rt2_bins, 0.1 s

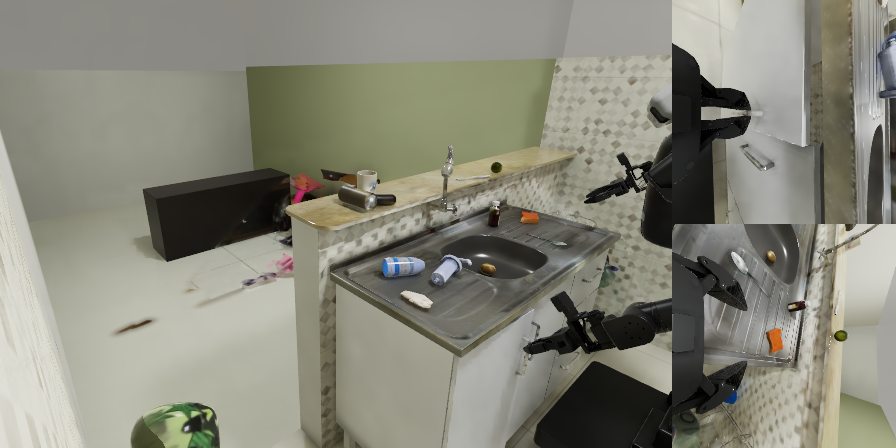R 378 -339 827, 79 22 -57, 27 -96 0, 92. L 211 413 522, 73 -3 -69, -5 -100 -1, 9. Camera -187 1546 1346, 72 -60 -36, -64 -77 0

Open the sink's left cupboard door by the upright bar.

0 128 128 128 128 128 128 0 123 129 128 128 130 126 255
